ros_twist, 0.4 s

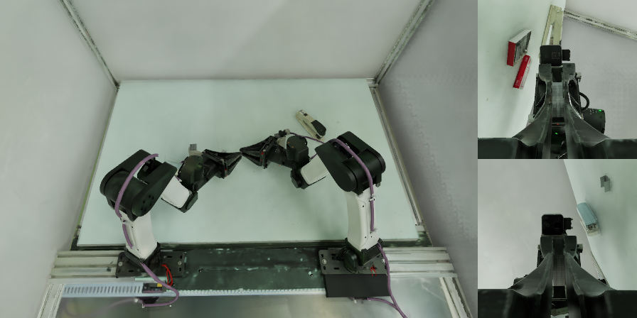R 358 15 81, 48 86 -18, -32 -2 -95, 12. L 334 44 88, 76 -60 -24, 32 2 95, 12. Camera -104 35 867, 48 0 -88, -1 -100 -1

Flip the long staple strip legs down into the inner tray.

right_twist: {linear: {x: -0.002, y: -0.001, z: 0.000}, angular: {x: 0.00, y: -0.01, z: 0.00}}
right_gripper: {position: 0.008}
left_twist: {linear: {x: 0.000, y: 0.001, z: -0.005}, angular: {x: 0.01, y: 0.00, z: 0.00}}
left_gripper: {position: 0.032}
